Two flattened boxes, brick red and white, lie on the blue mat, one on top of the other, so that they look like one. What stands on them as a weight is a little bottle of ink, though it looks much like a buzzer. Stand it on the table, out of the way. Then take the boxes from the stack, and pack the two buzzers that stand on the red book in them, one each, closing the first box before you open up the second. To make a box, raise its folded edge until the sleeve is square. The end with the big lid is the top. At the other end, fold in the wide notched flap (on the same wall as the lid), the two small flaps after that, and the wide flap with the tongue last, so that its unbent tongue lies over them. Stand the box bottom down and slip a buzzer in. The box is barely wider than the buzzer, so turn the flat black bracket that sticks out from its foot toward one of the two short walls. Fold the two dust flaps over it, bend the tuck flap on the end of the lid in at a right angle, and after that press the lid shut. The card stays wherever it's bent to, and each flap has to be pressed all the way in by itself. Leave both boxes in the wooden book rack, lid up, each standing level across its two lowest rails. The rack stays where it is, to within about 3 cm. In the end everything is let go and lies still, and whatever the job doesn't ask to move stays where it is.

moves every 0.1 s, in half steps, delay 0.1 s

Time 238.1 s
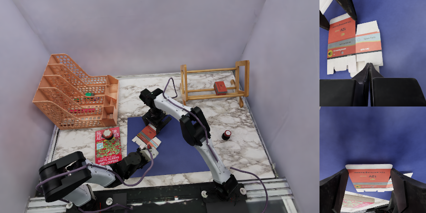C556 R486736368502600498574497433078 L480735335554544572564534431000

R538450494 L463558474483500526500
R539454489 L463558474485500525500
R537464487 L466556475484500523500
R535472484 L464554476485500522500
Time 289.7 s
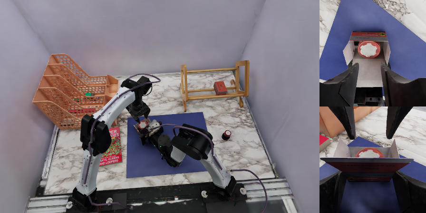C556 R475731367439505579579495561082 L473715373495599516578494562038

R495508488499494496490 L566526556504508469465
R495508488499494496490 L562544552498508469479
R495508488499494496490 L541574530495506477488
R495508488499494496490 L522592515495506486500
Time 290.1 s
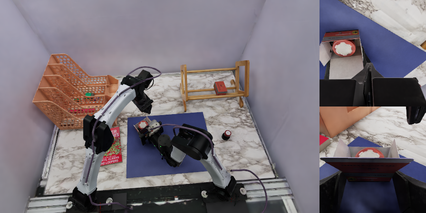C556 R475731367439505579579495561082 L482712380509597522577479560000

R495508488499494496490 L511584506495504491500
R495508488499494496490 L507558502496504493500
R495508488499494496490 L511516512503504492500
R495508488499494496490 L509510513503504492500
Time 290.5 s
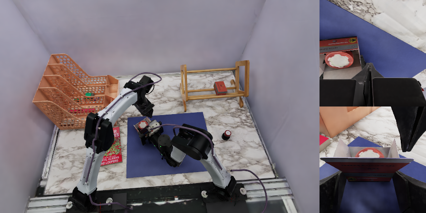C556 R475731367439505579579495561082 L483722380511597519577479560000

R495508488499494496490 L489510494500504494500
R495508488499494496490 L471510480499504496500
R495508488499494496490 L457508469
R495508488499494496490 L454498471
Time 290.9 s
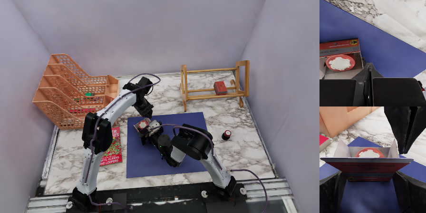C556 R475731367439505579579495561082 L481724379513597519577478559000

R495508488499494496490 L470496482
R495508488499494496490 L479504486
R495508488499494496490 L490514493
R495508488499494496490 L496520493
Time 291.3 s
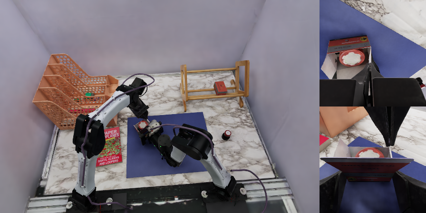C556 R475731367439505579579496561082 L477721377515596522577475559000

R495508488499494496490 L498534491
R495508488499494496490 L499548493494502500500
R495508488500494494490 L502556496494500500500
R495508488500494494490 L500570494491500502500
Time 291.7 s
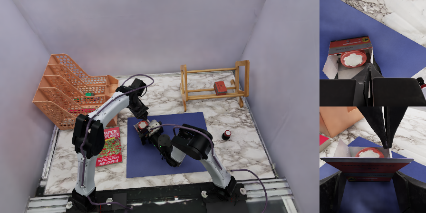C556 R475731367439505579579496561082 L476722376515596522577474558000

R496508490500494494490 L502570496491500505500
R495508488500494494490 L502568496491500505500
R495508488500494494490 L499568496490500507500
R495508488500494494490 L499568496490500507500
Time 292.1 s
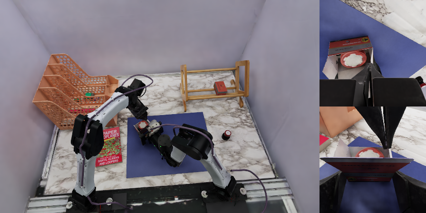C556 R475731367439505579579496561082 L476722376517596522577473558000

R495508488500494494490 L488536484493504507500
R495508488500494494490 L478502471494508505500
R495508488500494494490 L466478466504518504500
R495508488500494494490 L456452461514526501500
R495508488500494494490 L442450455520530498500
R495508488500494494490 L437452458526530493500
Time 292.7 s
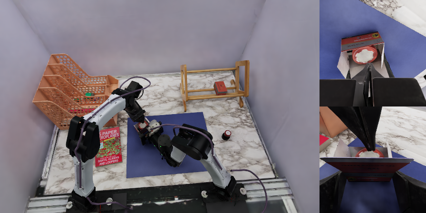C556 R475731367439505579579496561082 L471720370516596522582474552000

R495508488500494494490 L453472473521524494500
R495508488500494494490 L457500474519524494500
R496508490500494494490 L460518474517526495500
R495508488500494494490 L474552478510522496500
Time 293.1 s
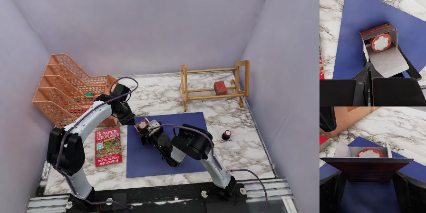C556 R475731367439505579579496561082 L461715364521593529586468540000

R495508488500494494490 L490566493506514497500
R495508488500494494490 L511566515504510496500
R496508490500494494490 L516550518504506496500
R496508490500494494490 L516538515
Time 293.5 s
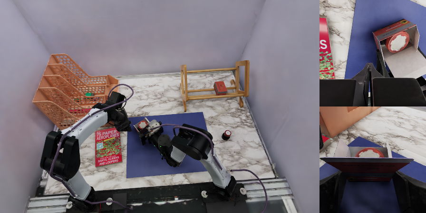C556 R475731367439505579579496561082 L457722360523593530588467534000

R495508488500494494490 L514528509
R495508488500494494490 L513522505
R495508488500494494490 L510524502
R495508488500494494490 L508524500494504500500
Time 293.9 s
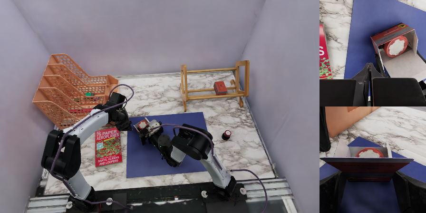C556 R475731367439505579579496561082 L458724362524592533588465533000

R495508488500494494490 L526508517496502498500
R495508488500494494490 L538490530501500499500
R495508488500494494490 L548470540506500497500
R495508488500494494490 L554458543509498498500
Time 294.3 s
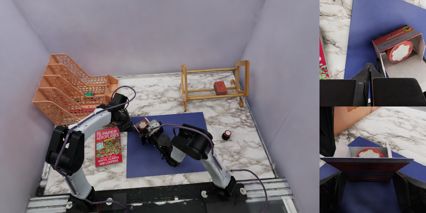C556 R475731367439505579579496561082 L460728363524593529588467533000

R495508488500494494490 L548464537503496500500
R495508488499494496490 L532478522499494501500
R495508488500494494490 L517486512497494503500
R496508490500494494490 L506486503497492503500
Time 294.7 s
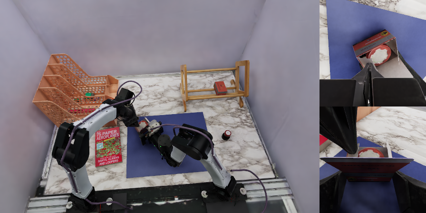C556 R475731367439505579579496561082 L467725368526591531588465530000

R495508488500494494490 L501484504500492503500
R495508488500494494490 L501492504500494503500
R495508488500494494490 L501500504500494503500
R495508488500494494490 L500508503
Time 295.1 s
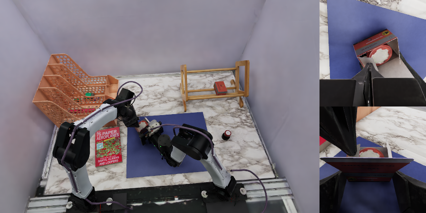C556 R475731367439505579579496561082 L466725368525592530588466532000

R495508488499494496490 L501514501
R495508488500494494490 L500518500
R495508488500494494490 L500518500
R496508490500494494490 L497522500499498501500
